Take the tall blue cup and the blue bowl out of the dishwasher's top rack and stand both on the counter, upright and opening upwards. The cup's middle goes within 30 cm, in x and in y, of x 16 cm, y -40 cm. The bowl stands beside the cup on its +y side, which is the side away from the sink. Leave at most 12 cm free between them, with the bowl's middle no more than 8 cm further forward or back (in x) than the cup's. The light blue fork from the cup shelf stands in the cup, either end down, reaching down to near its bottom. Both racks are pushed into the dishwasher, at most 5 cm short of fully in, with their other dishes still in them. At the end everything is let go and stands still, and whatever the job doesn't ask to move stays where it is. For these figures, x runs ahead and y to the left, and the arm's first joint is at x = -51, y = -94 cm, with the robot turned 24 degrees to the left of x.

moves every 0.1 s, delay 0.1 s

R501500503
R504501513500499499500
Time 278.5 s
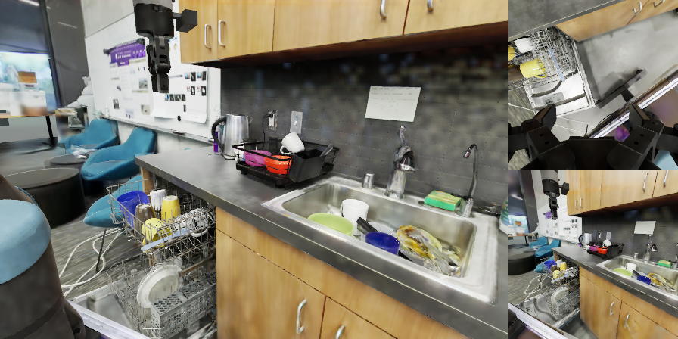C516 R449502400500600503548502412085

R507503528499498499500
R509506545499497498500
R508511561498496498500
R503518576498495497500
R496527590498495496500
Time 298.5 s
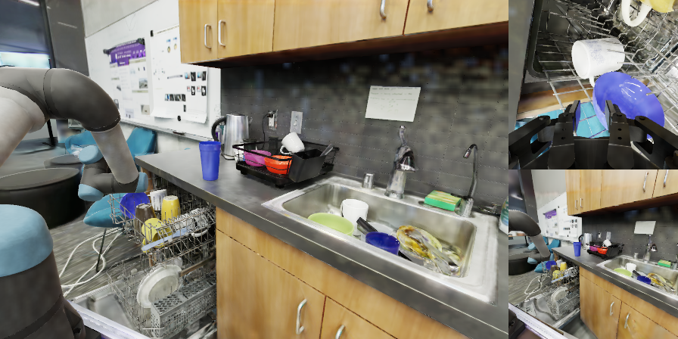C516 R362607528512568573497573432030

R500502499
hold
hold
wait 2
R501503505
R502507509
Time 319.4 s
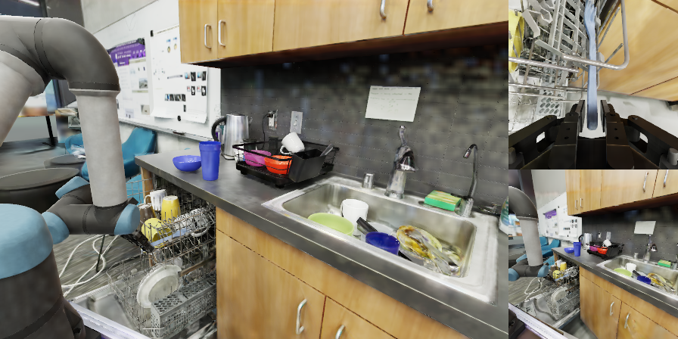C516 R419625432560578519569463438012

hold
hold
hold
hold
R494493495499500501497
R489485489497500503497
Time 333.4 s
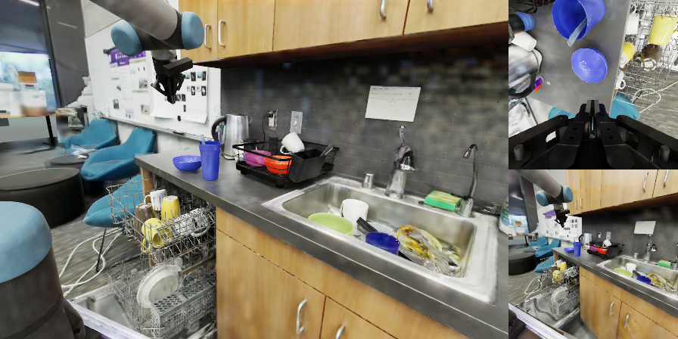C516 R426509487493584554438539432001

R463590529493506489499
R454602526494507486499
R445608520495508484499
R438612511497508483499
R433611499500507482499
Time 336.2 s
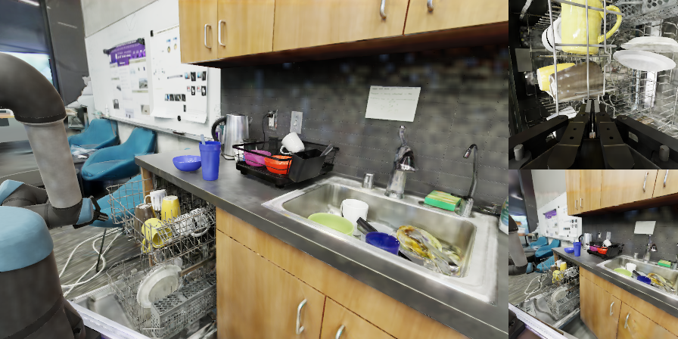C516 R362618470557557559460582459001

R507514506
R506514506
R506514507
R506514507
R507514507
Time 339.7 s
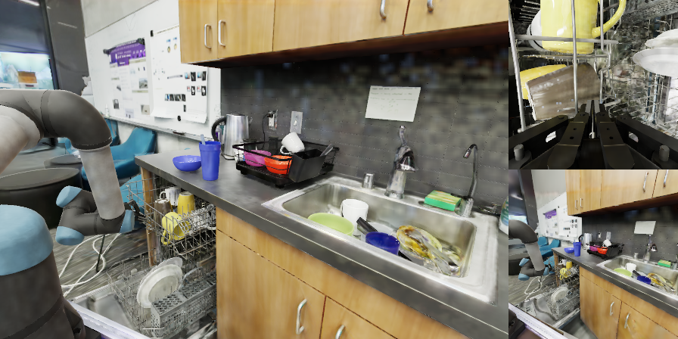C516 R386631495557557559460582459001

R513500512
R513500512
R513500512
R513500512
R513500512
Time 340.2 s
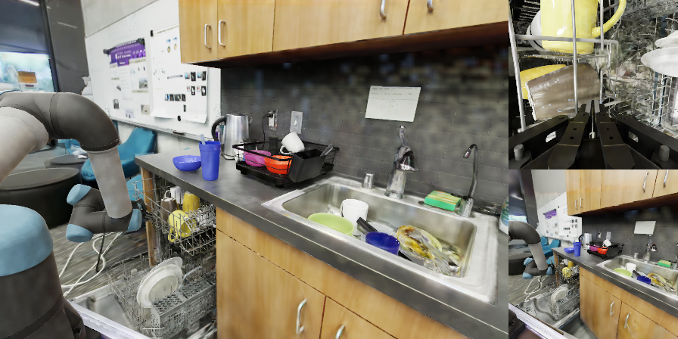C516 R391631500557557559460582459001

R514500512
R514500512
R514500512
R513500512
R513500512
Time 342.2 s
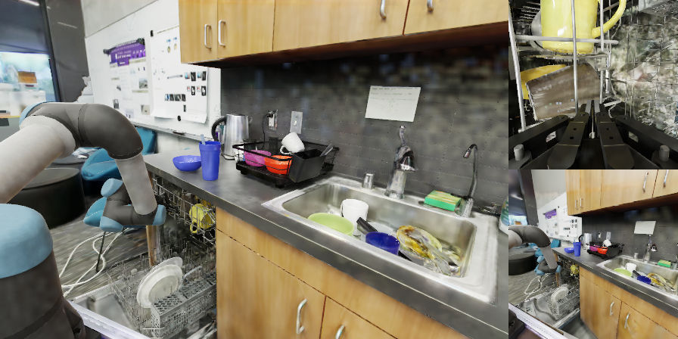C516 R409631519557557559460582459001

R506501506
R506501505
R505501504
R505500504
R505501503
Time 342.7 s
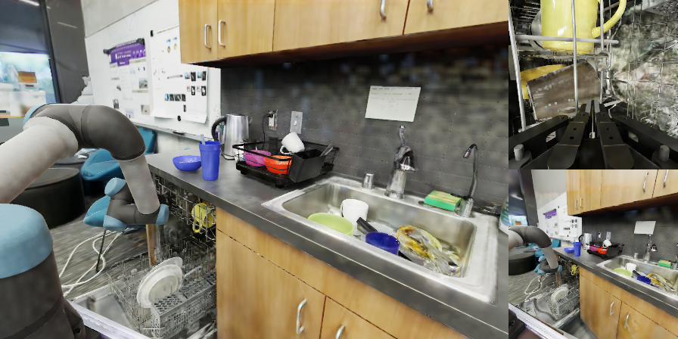C516 R411631521557557559460582459001

R505501503
R504501503
R504500503
R504500502
R504500502
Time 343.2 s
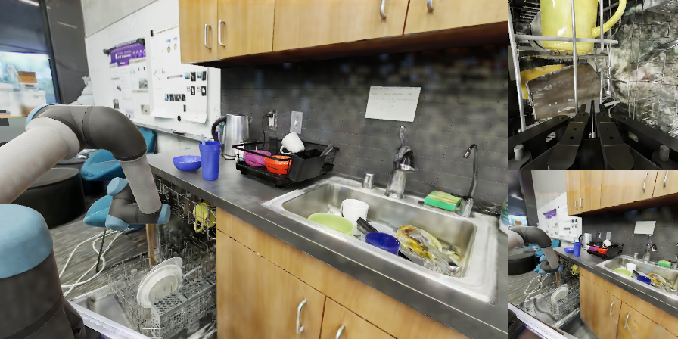C516 R413631522557557559460582459001

R504500502
R504500503
R504500502
R504500502
R503500502
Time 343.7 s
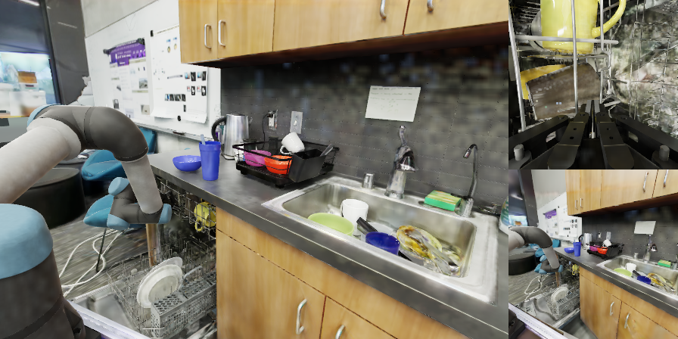C516 R414631523557557559460582459001

R504500503
R504500503
R504500502
R503500501
R502500500
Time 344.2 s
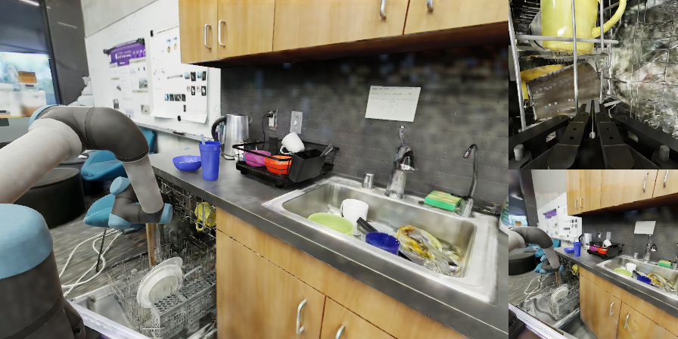C516 R415631524557557559460582459001

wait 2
R490512497498499502499
R461543486495497507499
R423584466490495514499
R391619440485495520499
R422585452489497514499
R419591435486499514499
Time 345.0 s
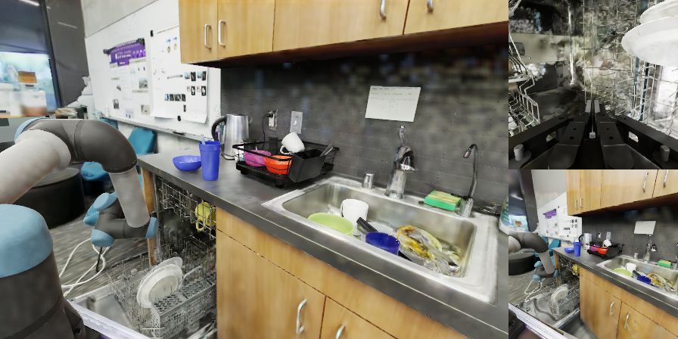C516 R389660511543573553449568447001

R417598415483500514499
R427587423485500512499
R442574422486502510499
R454562426487503507499
R454563422486503507499
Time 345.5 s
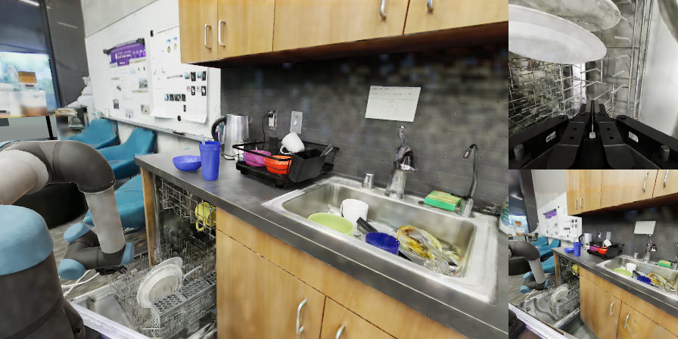C516 R360695480529589535438546436001

R479528461493501503499
R494508488
R498501497
R499500498
R499500498
R498500498
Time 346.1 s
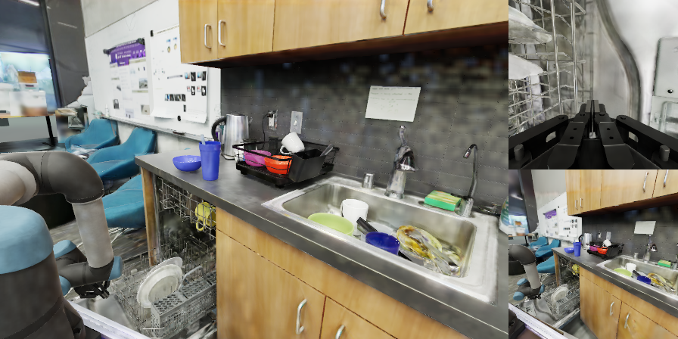C516 R352707466526593527435537433001

hold
hold
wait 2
R502505503
R504510505
R506514507
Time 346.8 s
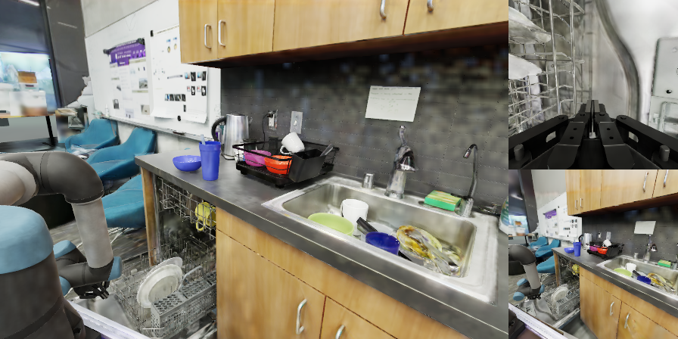C516 R352708466526593527436537433001

R507514506
R507515507
R507513505
R507509506
R509504507
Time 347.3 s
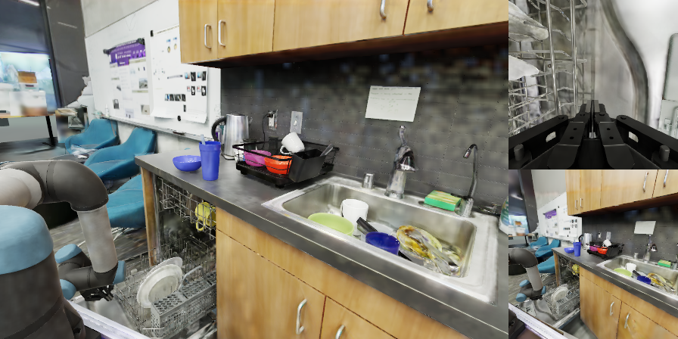C516 R354713469526593527436537433001

R509502507
R508502505
R506502503
R505502504
R505502504
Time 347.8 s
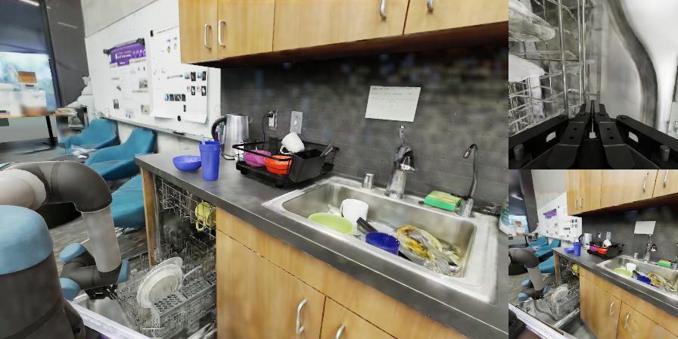C516 R357713471526593527436537433001

R506502504
R506502503
R506502503
R507502505
R509502507
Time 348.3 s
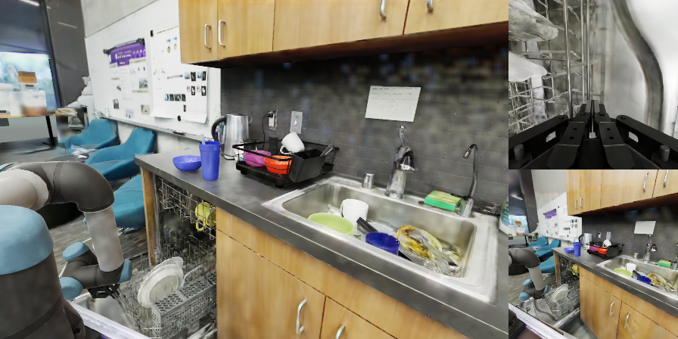C516 R358713473525593527436537433001

R512502510
R513502511
R514502512
R514502512
R515502512
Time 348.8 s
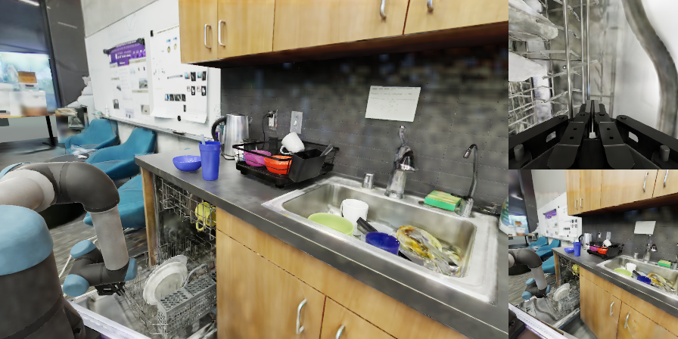C516 R363713477525593527436537433001

R515502512
R514502512
R510502508
R510502507
R511502508
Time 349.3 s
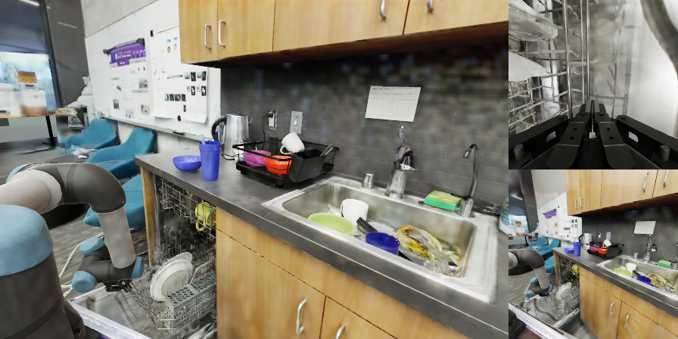C516 R367713482525593527436537433001

R514502511
R515502512
R515502512
R515502512
R515502512
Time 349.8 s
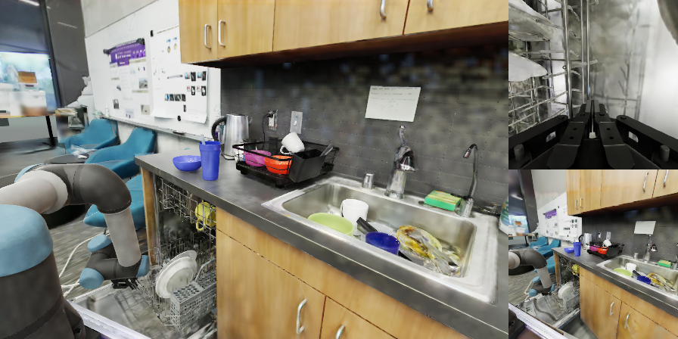C516 R372713487525593527436537433001

R511502507
R511502507
R511502508
R514502512
R514501512
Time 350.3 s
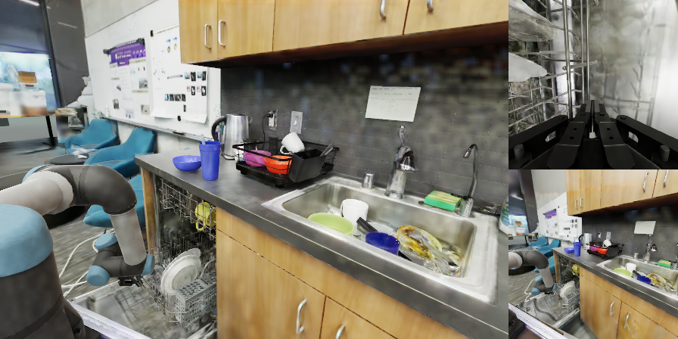C516 R376714491525593527436537433001

R514501512
R514501511
R514502512
R511502508
R511502508
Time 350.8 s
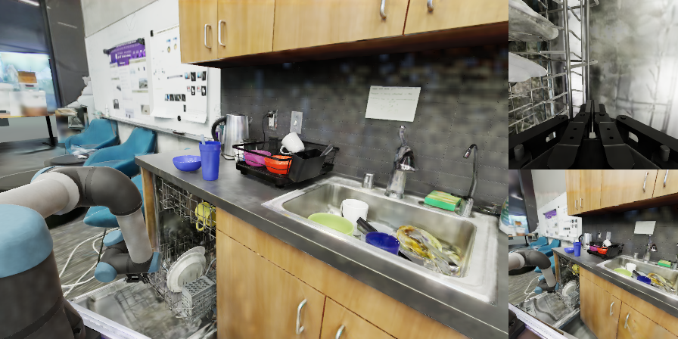C516 R382713497525593527436537433001

R511502508
R514502511
R514502512
R515501512
R515501512
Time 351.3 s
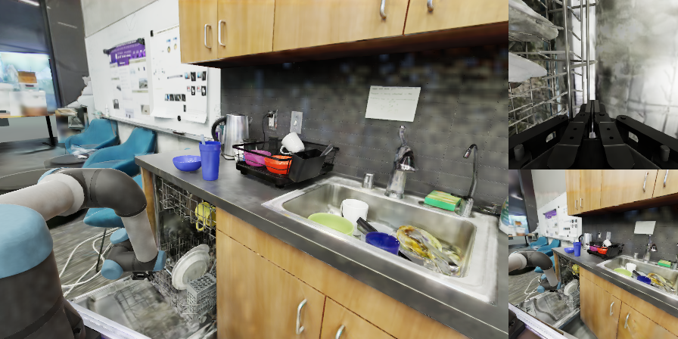C516 R386714501525593527436537433001

R515502512
R510502508
R510502507
R511501508
R514502511
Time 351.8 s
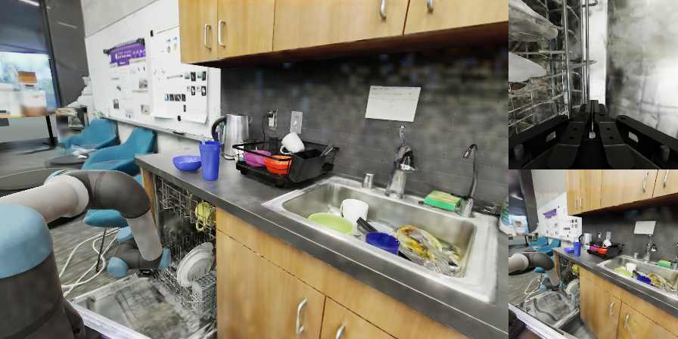C516 R390714505525593527436537433001

R515502512
R515502512
R515501511
R513501510
R510501507
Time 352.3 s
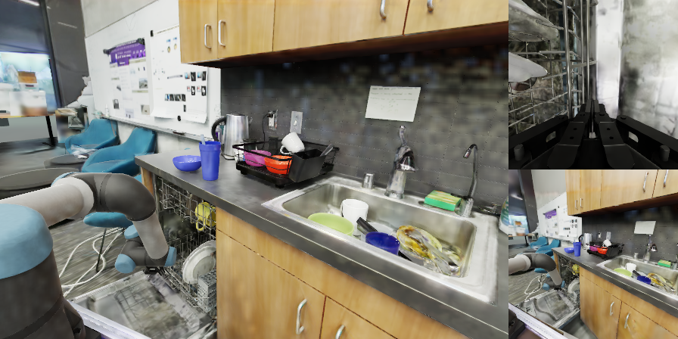C516 R395714511525593527436537433001

R510502507
R510502507
R511502507
R509502506
R509502505
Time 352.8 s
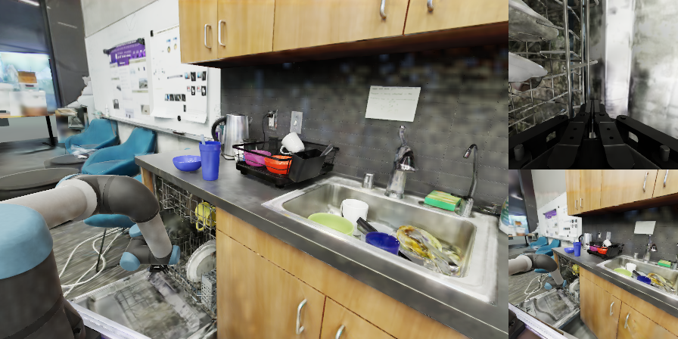C516 R399713514525593527436537433001

R508502505
R508502504
R507502504
R507502504
R506502503
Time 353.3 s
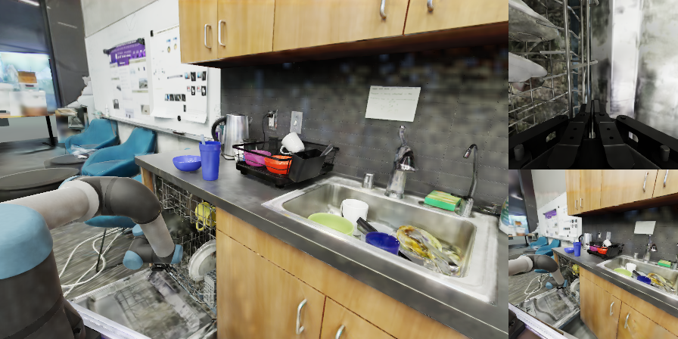C516 R401713516525593527436537433001

R506502503
R506502502
R506502502
R505502501
R505502502
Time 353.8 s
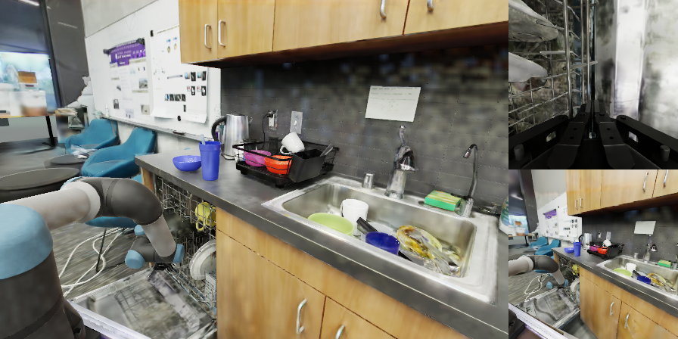C516 R402714518525593527436537433001

R505502502
R505502502
R504502501
R504502501
R505502501
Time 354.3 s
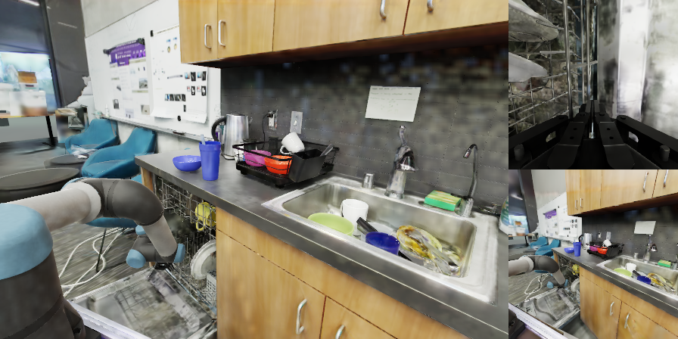C516 R403714519526593527436537433001

R505502501
R505502502
R505502502
R505502501
R504502500
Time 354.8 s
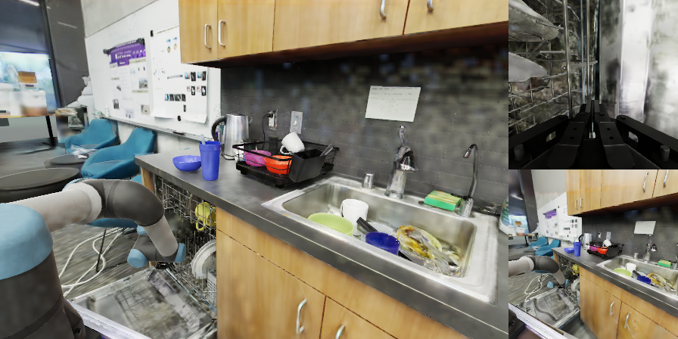C516 R404714520525593527436537433001

R503502500
R503502500
R503501499
R502501499
R502501499
hold
